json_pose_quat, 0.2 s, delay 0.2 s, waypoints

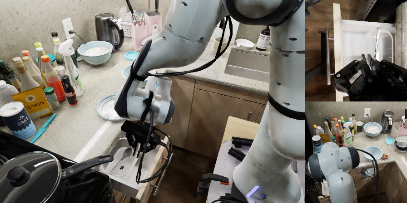R 432 61 -23, 15 32 -93, 99 2 17, 13. Camera 167 482 674, 32 -69 -65, -91 -42 0
{"arm": {"position": [0.432, 0.061, -0.023], "rotation": [0.056, -0.678, -0.713, -0.173], "gripper": 0.013}}

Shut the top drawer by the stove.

{"arm": {"position": [0.373, 0.059, 0.009], "rotation": [0.079, -0.663, -0.713, -0.213], "gripper": 0.000}}
